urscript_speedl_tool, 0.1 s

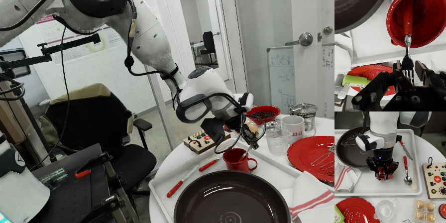R 196 438 625, 39 92 8, -19 0 98, 33. Camera 551, -10 35 93, 96 27 0

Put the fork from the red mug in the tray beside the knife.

speedl(in_tool([0.000, 0.000, 0.000, 0.00, 0.00, 0.00]), a=5)
rq_move(255)
